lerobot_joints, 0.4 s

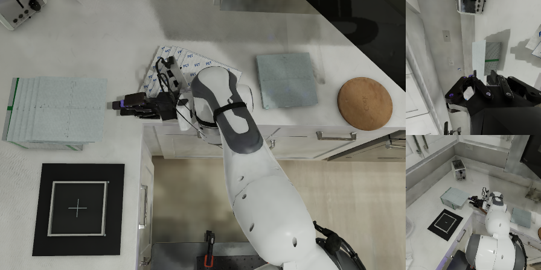R joints 5 18 8 -114 85 111 141, 574 352 149, 2 97 -23, -3 -23 -97, 45. Camera 299 193 990, 23 -7 -97, -2 -100 6
{"j1.pos": 4.9, "j2.pos": 18.1, "j3.pos": 7.8, "j4.pos": -114.2, "j5.pos": 85.5, "j6.pos": 110.5, "j7.pos": 141.2, "grip.pos": 52}

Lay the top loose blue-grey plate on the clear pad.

{"j1.pos": 7.8, "j2.pos": 22.3, "j3.pos": 9.8, "j4.pos": -110.8, "j5.pos": 88.4, "j6.pos": 115.1, "j7.pos": 138.9, "grip.pos": 53}
